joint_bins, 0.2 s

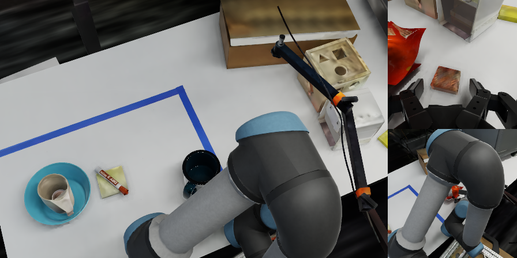R joints -273 -53 146 -223 -62 -28, 225 -469 29, 44 -60 -67, -81 -59 -1, 71. Camera -128 6 1235, 44 -19 -88, -39 -92 0

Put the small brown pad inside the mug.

129 131 126 126 127 129 215
